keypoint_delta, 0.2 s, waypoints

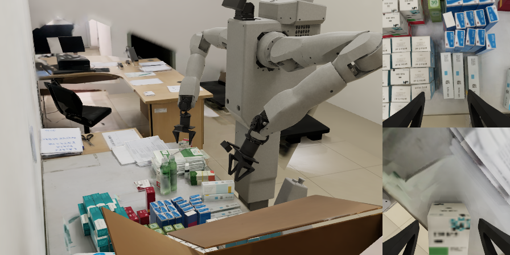R -42 874 2158, -7 98 -16, -94 -1 34, 70. L 159 694 1389, -46 87 -15, -32 0 95, 52. Camera 925, 0 34 94, 100 0 0

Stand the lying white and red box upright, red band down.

R503514499501500495492498498 L500500500498500505501500497
